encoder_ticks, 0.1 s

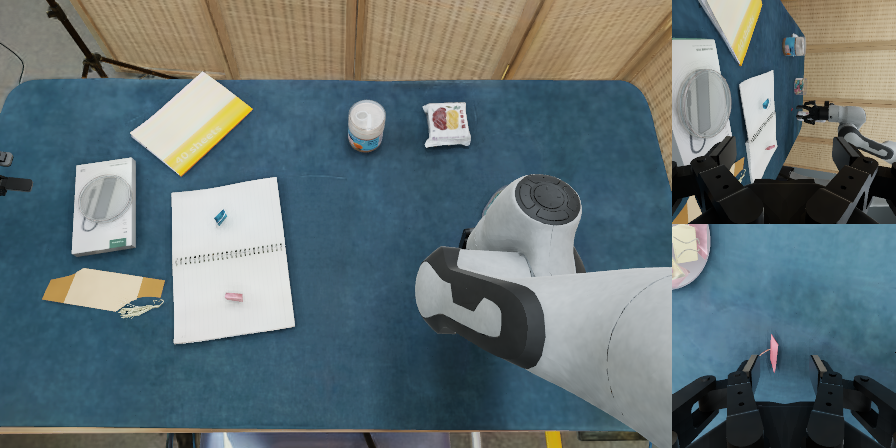R joints 10 13 -6 -145 4 157 33, 454 -224 45, -2 0 -100, -98 -22 2, 44. L joints 39 65 16 -55 -64 58 2, 551 536 158, 7 -96 -26, 2 -26 97, 85. Camera 234 -14 824, 37 3 -93, 7 -100 -1
2162,2199,1979,398,2090,3834,2425,44,2492,2790,2231,1426,1318,2709,2076,85

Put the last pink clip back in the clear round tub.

2159,2239,1985,416,2104,3871,2426,44,2492,2790,2231,1426,1318,2709,2076,85
